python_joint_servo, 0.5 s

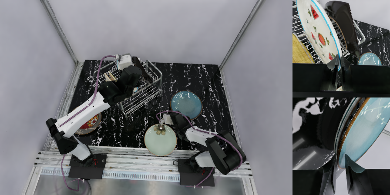R joints 31 79 22 5 29 -60, 281 -263 43, 71 -15 -69, 69 -9 72, 13. L joints -48 91 99 -39 -40 -40, 356 51 355, 92 -6 -39, 7 -95 30, 4. Camera -144 -25 994, 51 2 -86, 5 -100 1
right.servo_j([0.538, 1.381, 0.375, 0.089, 0.503, -1.044])
right.gripper.move(0.013)
left.servo_j([-0.843, 1.585, 1.723, -0.681, -0.695, -0.702])
left.gripper.move(0.004)

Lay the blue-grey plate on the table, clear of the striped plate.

right.servo_j([0.533, 1.382, 0.384, 0.116, 0.485, -1.054])
right.gripper.move(0.000)
left.servo_j([-0.837, 1.530, 1.603, -0.588, -0.692, -0.697])
left.gripper.move(0.000)
